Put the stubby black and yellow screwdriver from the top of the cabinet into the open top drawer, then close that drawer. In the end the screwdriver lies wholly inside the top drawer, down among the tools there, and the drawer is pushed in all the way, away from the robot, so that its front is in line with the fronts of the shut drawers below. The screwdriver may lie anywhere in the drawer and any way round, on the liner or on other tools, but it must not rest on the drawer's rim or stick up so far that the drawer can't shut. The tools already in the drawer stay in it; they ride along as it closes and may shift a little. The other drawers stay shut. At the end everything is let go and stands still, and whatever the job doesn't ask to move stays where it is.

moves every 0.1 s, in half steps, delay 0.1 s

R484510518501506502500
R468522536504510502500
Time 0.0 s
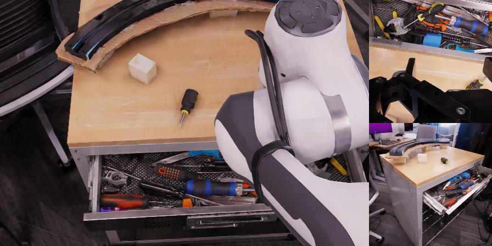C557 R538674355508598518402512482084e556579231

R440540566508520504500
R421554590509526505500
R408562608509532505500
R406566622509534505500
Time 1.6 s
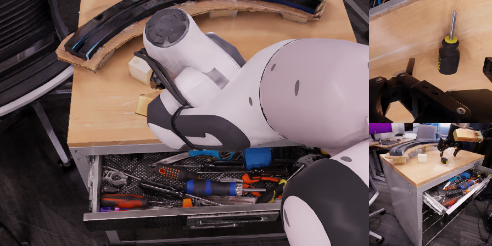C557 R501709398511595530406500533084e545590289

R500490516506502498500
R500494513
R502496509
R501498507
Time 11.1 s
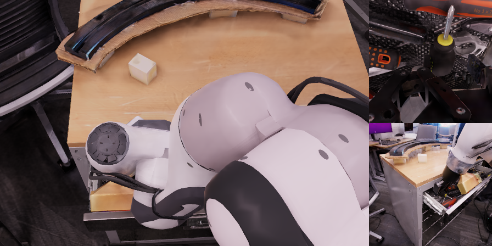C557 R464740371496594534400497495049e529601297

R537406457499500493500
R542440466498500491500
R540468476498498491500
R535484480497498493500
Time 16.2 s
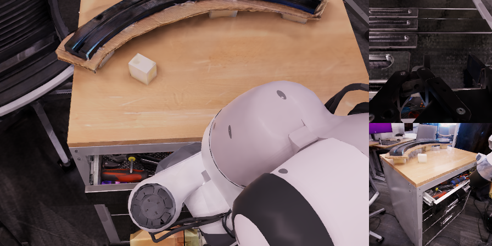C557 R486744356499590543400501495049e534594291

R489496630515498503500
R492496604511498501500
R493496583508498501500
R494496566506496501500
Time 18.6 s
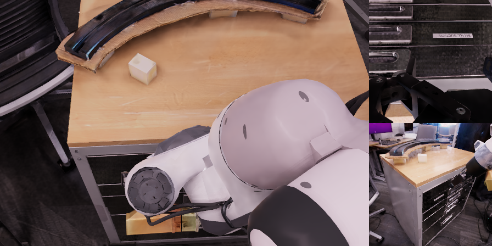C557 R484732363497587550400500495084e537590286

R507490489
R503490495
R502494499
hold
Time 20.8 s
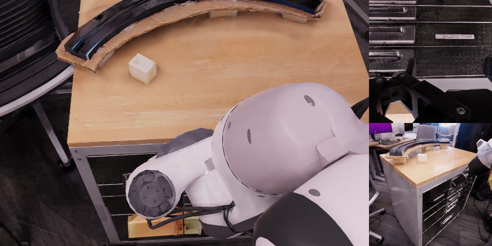C557 R485731362498587550400501495084e538589284

hold
hold
hold
hold
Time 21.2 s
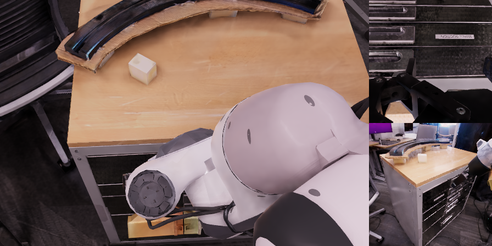C557 R485731362498587550400501495084e538589284

hold
hold
hold
hold
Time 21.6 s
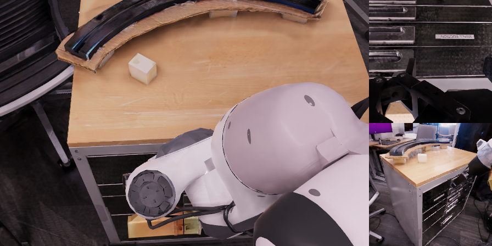C557 R485731362498587550400501495084e538589284

hold
hold
hold
hold
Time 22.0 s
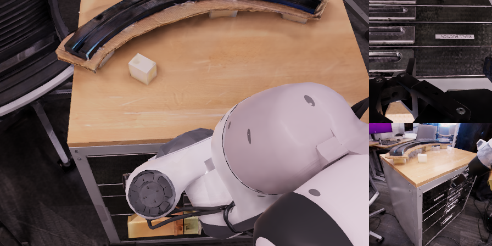C557 R485731362498587550400501495084e538589284

done
